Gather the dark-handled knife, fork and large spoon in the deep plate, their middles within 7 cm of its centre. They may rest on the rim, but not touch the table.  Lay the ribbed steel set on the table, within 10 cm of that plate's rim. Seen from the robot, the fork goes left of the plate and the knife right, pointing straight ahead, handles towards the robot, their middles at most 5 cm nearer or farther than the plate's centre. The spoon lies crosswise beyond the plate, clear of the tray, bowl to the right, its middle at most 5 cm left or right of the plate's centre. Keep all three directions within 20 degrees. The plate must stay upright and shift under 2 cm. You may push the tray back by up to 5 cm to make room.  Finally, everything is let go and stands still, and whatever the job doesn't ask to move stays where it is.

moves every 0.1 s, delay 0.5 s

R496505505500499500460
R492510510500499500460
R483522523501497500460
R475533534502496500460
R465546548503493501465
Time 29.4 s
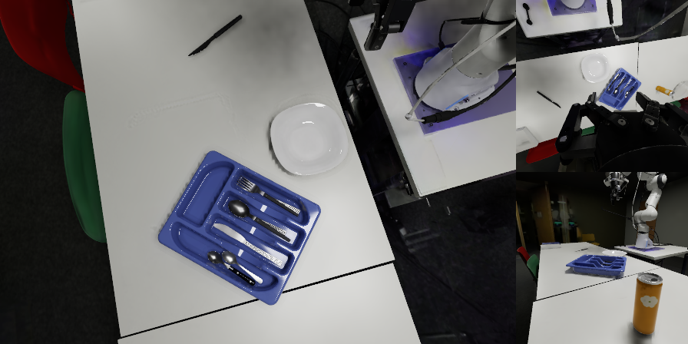C578 R541596321500598478510478403086e659534361

R458555556503491501474
R454560561504489500483
R452562563505488500493
R451562563505486500500
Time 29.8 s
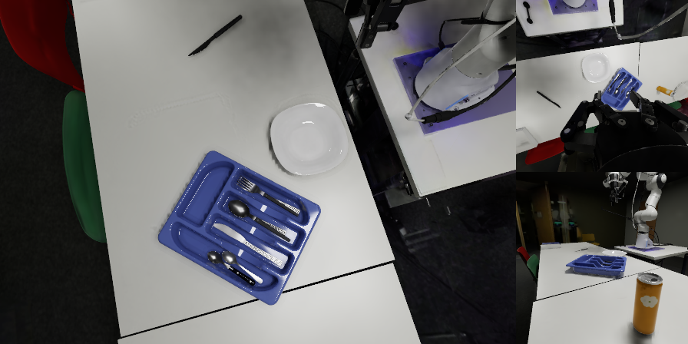C578 R538600325500598478511478403057e656533361

R450561563506485501500
R448559563506484501500
R447558564507484501500
R446558564507483501500
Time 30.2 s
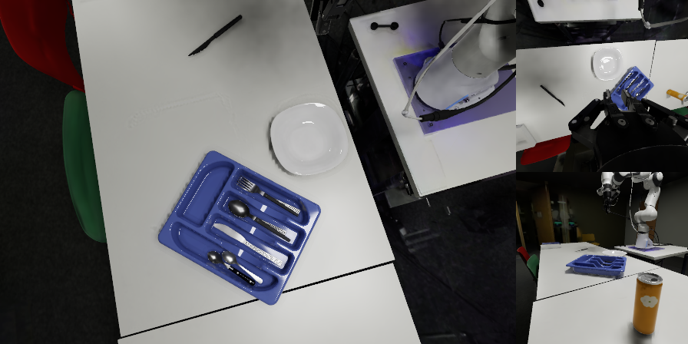C578 R527616341501598481519481404030e644531360

R445559564507483501500
R444559564506483501500
R443560563505484501500
R442561563504485502500
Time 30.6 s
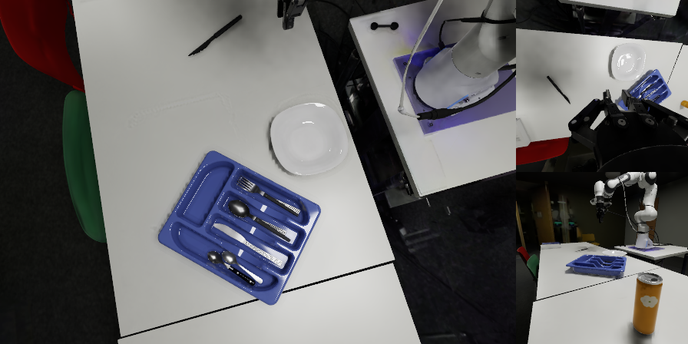C578 R515635359503599485532485407031e626532358

R442561564504485502500
R443563563504486502500
R444565561503486502500
R449567552502488502500
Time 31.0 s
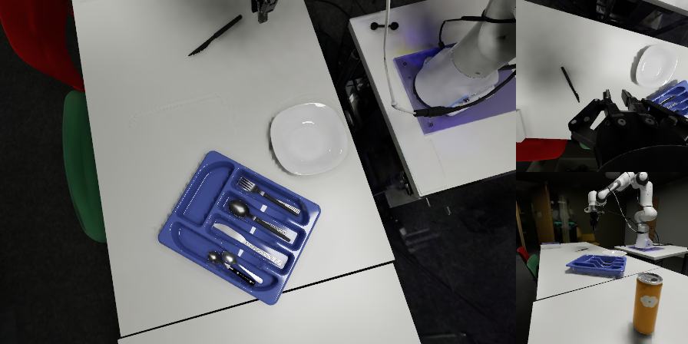C578 R500655380503600493549492413031e603538357

R454569543502489502500
R463564530501491502500
R471557519500493503500
R478542510499495503500
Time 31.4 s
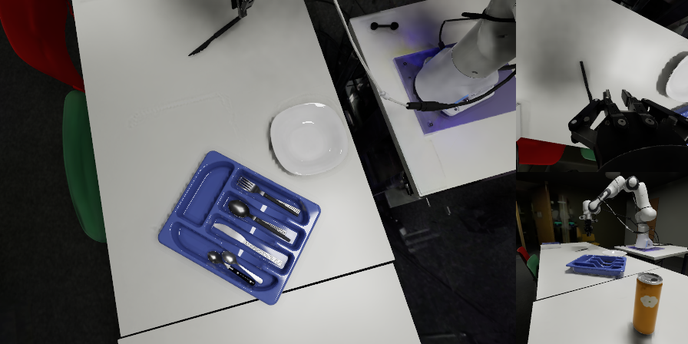C578 R488673398503600498560497420031e584551359

R484529505499497503500
R487514502
R489504501
R491499500
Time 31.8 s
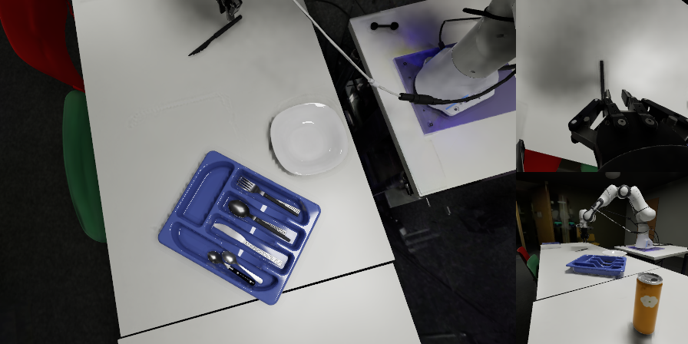C578 R480692408503600501566499425031e572563363

R492498501
R493499501
R495500501
R497501501
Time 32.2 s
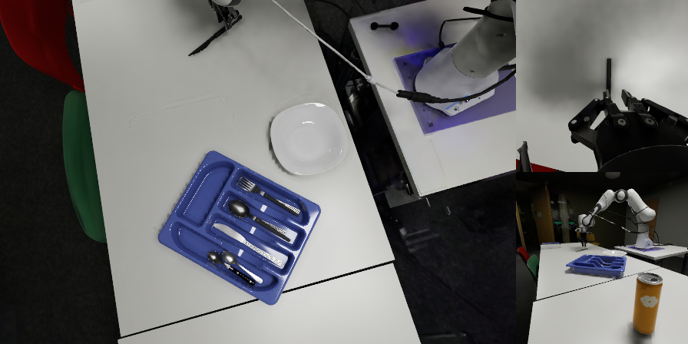C578 R479698408502600501567500426031e568568364

R498501500
hold
hold
hold
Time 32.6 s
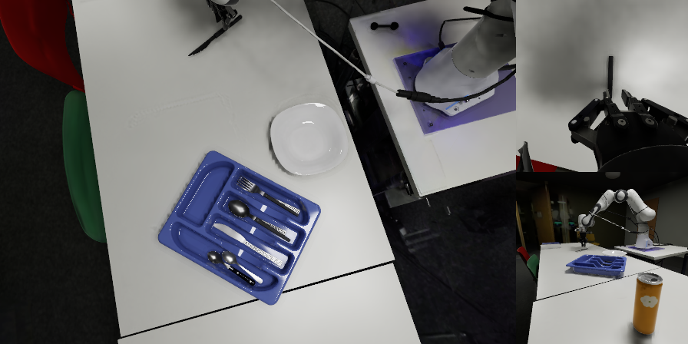C578 R477697408500600500567500426031e568569365

hold
hold
hold
R497509500
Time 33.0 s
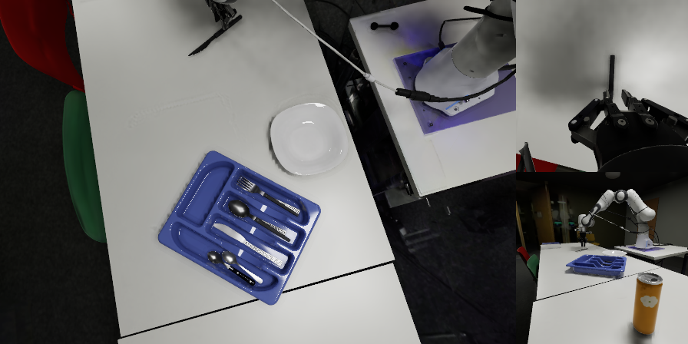C578 R477698408500600500567500426031e567570366

R493519499
R492523499
R493524500
R495519501
R496513502
R497508501
R497505501
R498503500
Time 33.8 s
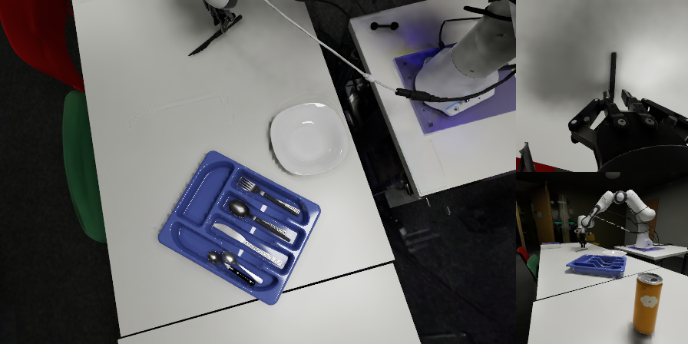C578 R475703408500600500568500426031e566573366

R499503500
R499502500
hold
hold
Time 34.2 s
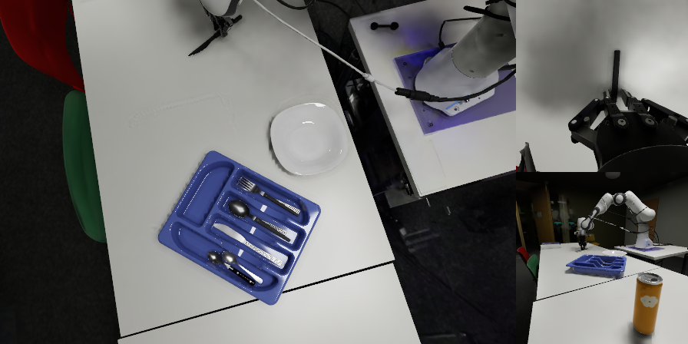C578 R475706408500600500568500426031e564575366

hold
hold
R500501500500500499470
R500501500500500499470
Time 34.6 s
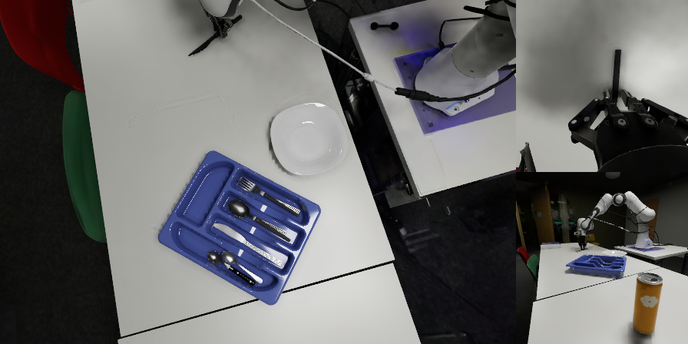C578 R474707408500600500568500426031e564576366

R500501500500500499472
R501500500500500499481
R502500500500500499487
R502500500500500499488
R502500500500500499488
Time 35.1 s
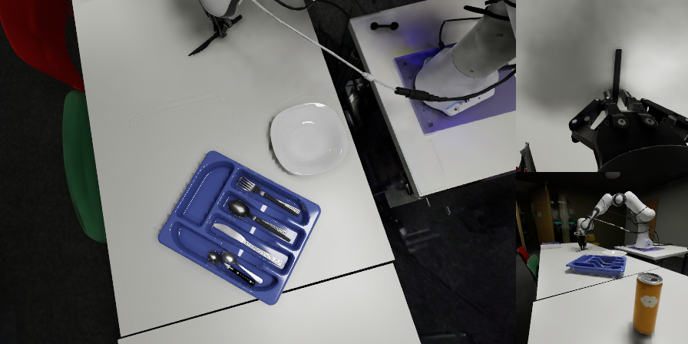C578 R474707408500600500568500426016e564576366

hold
R502500500
hold
R501492500
R501484500
R501465500
R501447501
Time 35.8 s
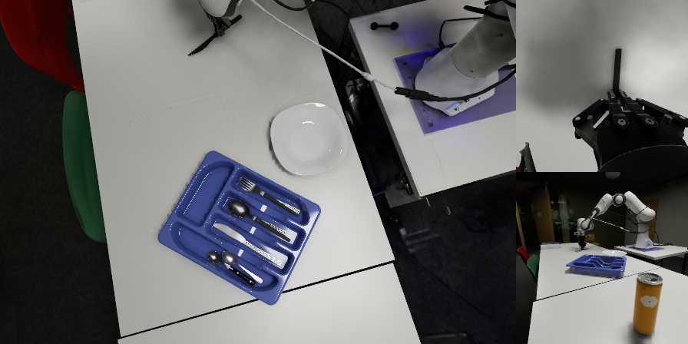C578 R474707408500600500568500426013e564577366

R512430490501502500490
R523420479501504500490
R544434457502509499490
R562451438502512498490
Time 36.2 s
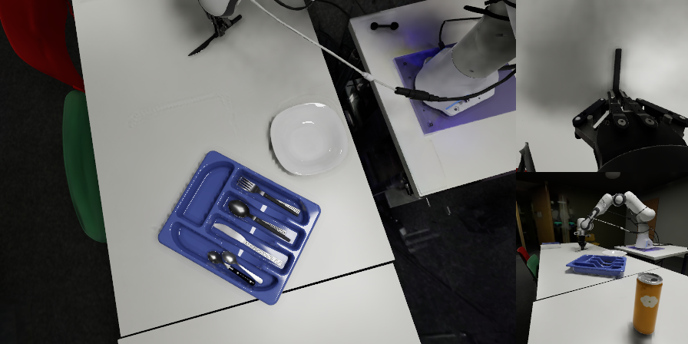C578 R474706408501600499568499427013e565575366

R576472426502516497490
R582486422502519497490
R582492424503521498490
R582493427503523498490
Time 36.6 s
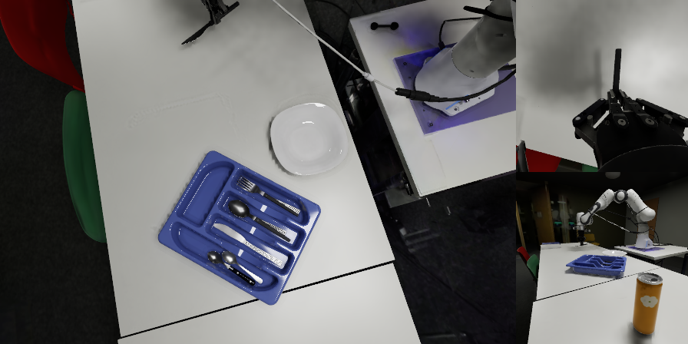C578 R474687405500600500565500424013e571565363

R580492429503525499490
R578491430502526499490
R577491431502526500490
R576491431501527500490
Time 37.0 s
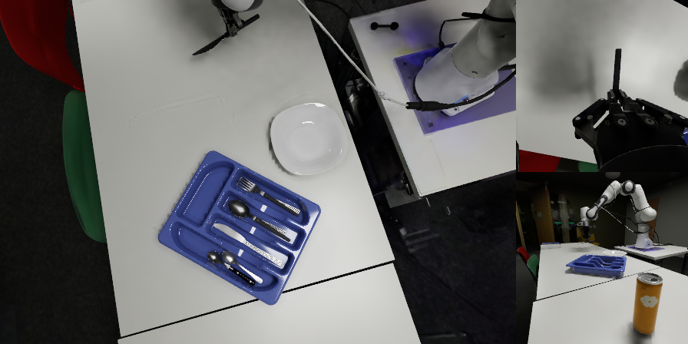C578 R491682383506600501551498414013e582551354

R575491432501526500490
R574491431500526499490
R573492430500525500490
R572493430499524500490
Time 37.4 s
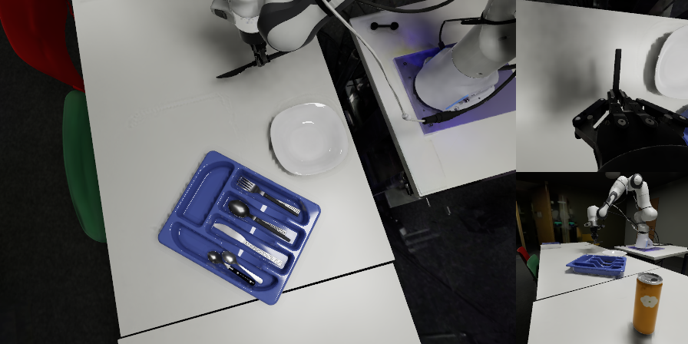C578 R511682361512599502528499404013e594543348

R568499435499521500490
R564504440498519500490
R552514452498516501490
R542521463498513501490
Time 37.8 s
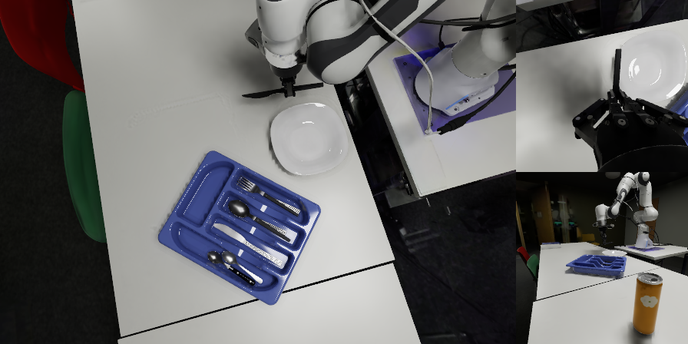C578 R530682339516599501502501400013e606537346

R529525477498510501490
R520528487498508501490
R510527494499506502490
R504525497499504502490
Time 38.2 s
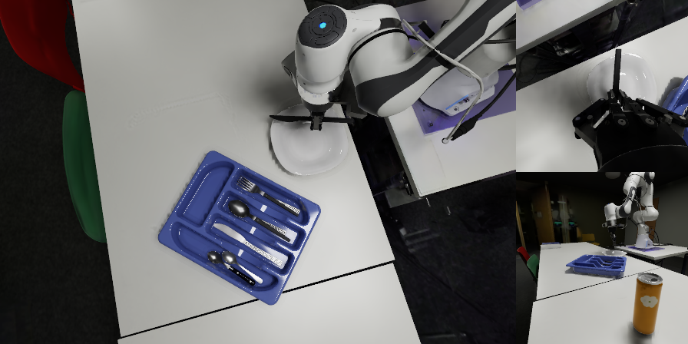C578 R547683320518598499484502401013e613535344

R502521498
R501517499
R500513499
R499510499
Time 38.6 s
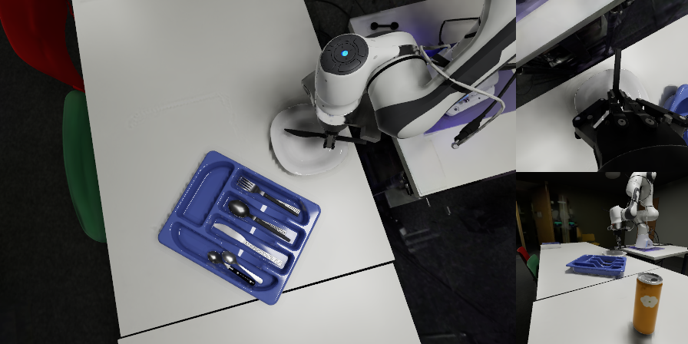C578 R554690313519598496476501403013e611535341

R500507500
R502506501
R502504501
R501502501
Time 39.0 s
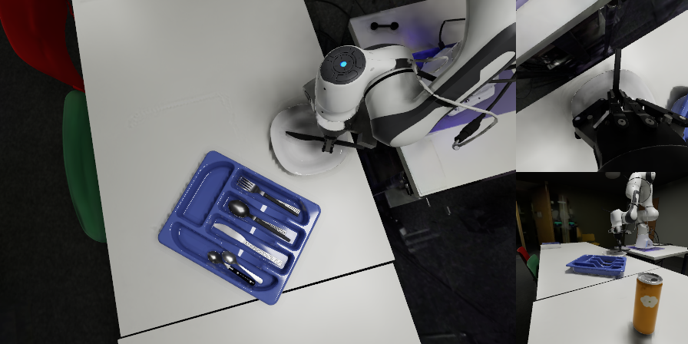C578 R555696313518598496474501403013e607538338

hold
hold
hold
R500500501499499502514
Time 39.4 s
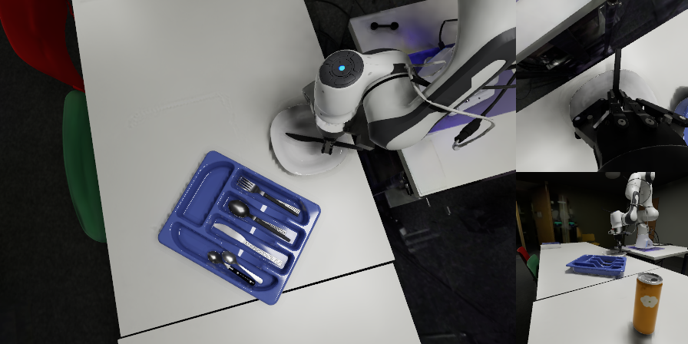C578 R555698313519598496474501403013e606538336

R501500502499499501512
R503493502500500501512
R503485502
R497469495
R492454489
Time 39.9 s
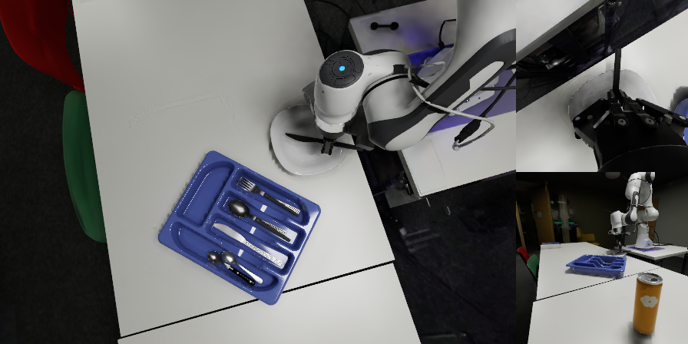C578 R554698313518598496474500403013e605539336

R478450470501503501500
R464452453501505502500
R452466440502507503500
R445481434504508503500
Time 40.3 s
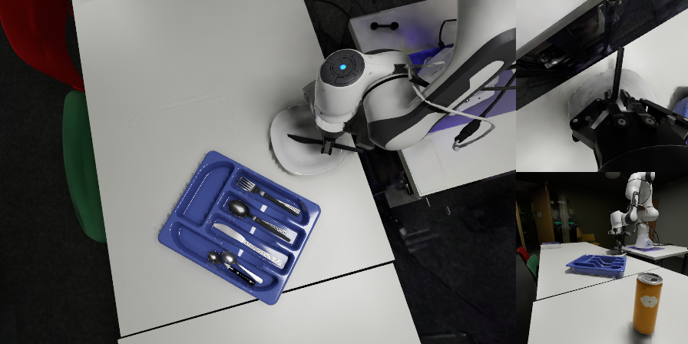C578 R554697313517598495475500403025e607538337

R442495431505509503500
R438504431506510502500
R436509431507510502500
R434510430507510503500
